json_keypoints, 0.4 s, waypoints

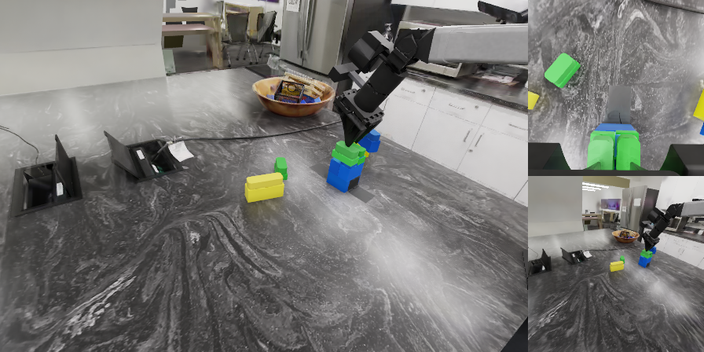R 444 -88 135, 45 -13 -89, -27 -96 1, 32. Camera 298 563 454, 43 -69 -58, -83 -56 5
{"arm": {"points": [390.6, -72.0, 241.2, 451.1, -63.1, 134.7, 436.9, -113.2, 135.2]}}

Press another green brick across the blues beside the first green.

{"arm": {"points": [387.1, -70.3, 216.4, 438.5, -59.3, 105.5, 425.2, -109.2, 106.4]}}
